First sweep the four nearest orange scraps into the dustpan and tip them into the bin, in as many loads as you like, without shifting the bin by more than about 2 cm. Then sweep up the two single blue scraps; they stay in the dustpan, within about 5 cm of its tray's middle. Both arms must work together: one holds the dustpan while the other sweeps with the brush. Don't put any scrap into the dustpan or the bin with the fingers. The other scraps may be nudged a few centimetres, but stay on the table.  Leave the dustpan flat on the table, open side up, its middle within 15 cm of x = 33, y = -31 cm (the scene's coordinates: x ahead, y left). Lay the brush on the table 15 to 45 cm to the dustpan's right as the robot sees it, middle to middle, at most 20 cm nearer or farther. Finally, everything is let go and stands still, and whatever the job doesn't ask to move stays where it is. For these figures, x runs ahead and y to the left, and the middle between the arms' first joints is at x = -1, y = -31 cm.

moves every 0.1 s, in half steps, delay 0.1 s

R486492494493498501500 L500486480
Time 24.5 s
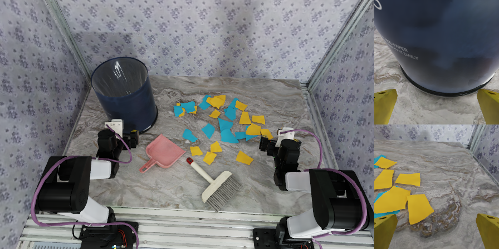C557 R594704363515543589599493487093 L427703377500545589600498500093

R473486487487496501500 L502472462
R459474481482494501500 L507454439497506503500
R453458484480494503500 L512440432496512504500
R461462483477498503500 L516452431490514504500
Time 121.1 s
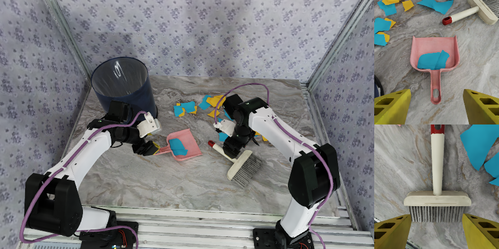C557 R548691349496600493564508576059 L470683355566572523538495408060

L494488500
L493488501
L494488503
L496488501
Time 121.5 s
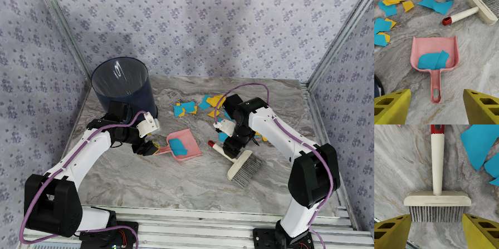C557 R548691349496600493564508576059 L470683355566572523538495408060

L496490501
L496490501
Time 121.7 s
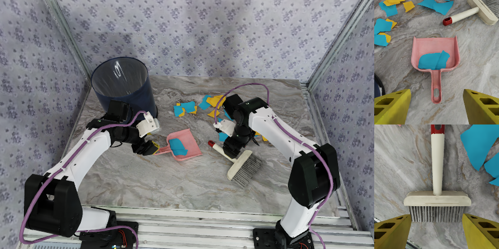C557 R548691349496600493564508576059 L470683355566572523538495408060

done
